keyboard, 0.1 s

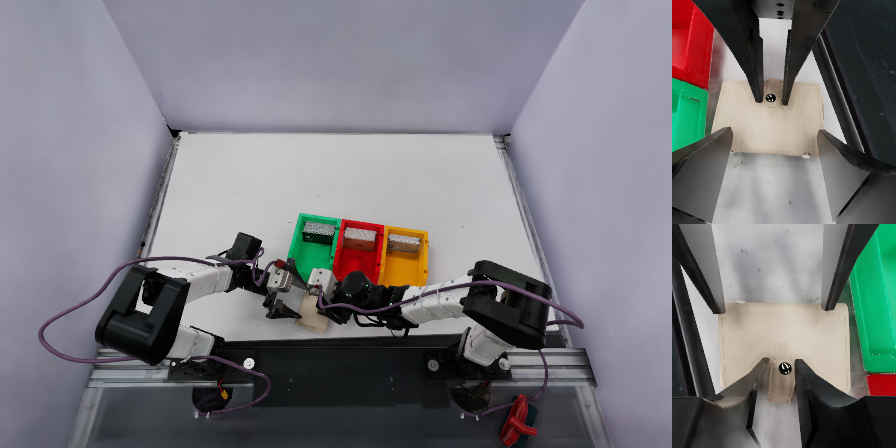R -30 916 306, -79 57 23, 28 0 96, 19. L -81 893 313, 92 32 -21, -21 -1 -98, 69. Camera 957, 0 86 52, 100 -1 0

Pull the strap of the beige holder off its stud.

R> f1 x11
